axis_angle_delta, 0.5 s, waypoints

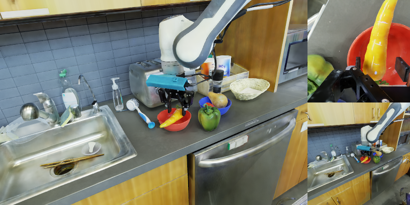R 515 260 73, 4 -3 -100, 86 52 2, 58. Camera -33 604 423, 83 -37 -42, -46 -88 -11

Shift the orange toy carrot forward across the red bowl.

position: -0.3 -0.1 9.2; rotation: -0.02 0.99 -0.12 0.9; gripper: 5.8
